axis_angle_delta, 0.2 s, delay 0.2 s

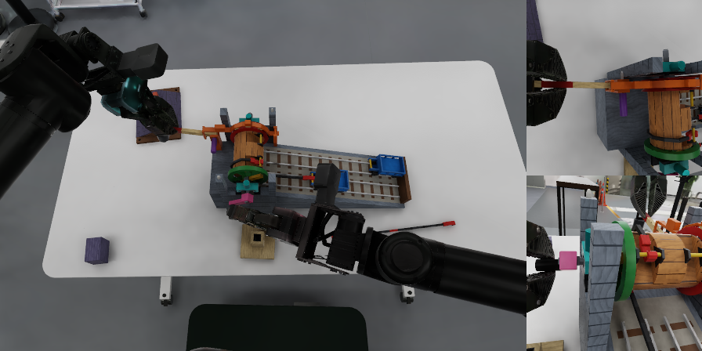R 361 86 146, 34 80 -49, -1 -52 -85, 14. L 542 222 185, -2 -40 -92, -100 6 0, 8. Camera 146 -4 860, 39 4 -92, 2 -100 -4

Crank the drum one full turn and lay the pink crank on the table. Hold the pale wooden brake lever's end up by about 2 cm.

right position: 0.0 0.3 3.2; rotation: 0.83 -0.48 0.28 1.7; gripper: 0.0
left position: 0.0 0.0 0.0; rotation: -0.86 -0.06 0.51 0.1; gripper: 0.0
